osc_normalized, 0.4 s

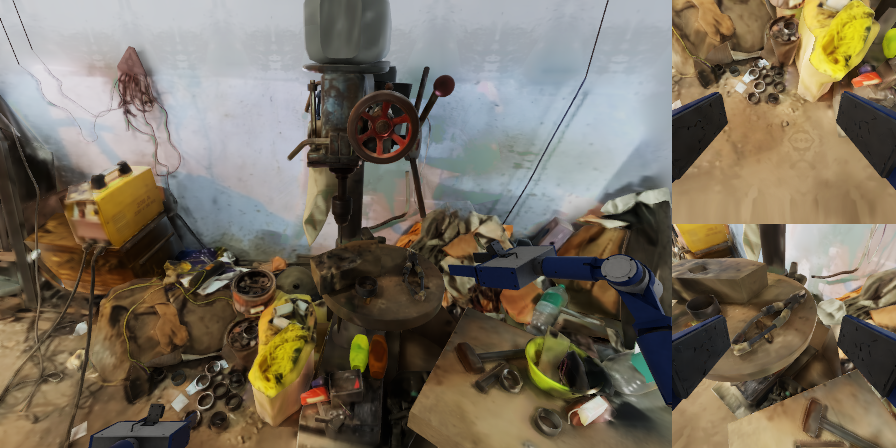R 765 -321 121, 74 48 -48, 55 -84 0, 86. L 561 390 -187, 73 1 -69, 1 -100 -1, 86. Base. Camera 110 0 583, 88 0 -47, 0 -100 0

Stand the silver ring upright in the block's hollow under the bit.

[0.000, 0.000, 0.000, 0.000, 0.000, 0.000, -1.00, 0.000, 0.000, 0.000, 0.000, 0.000, 0.000, -1.00, 0.123, 0.008, 0.000]
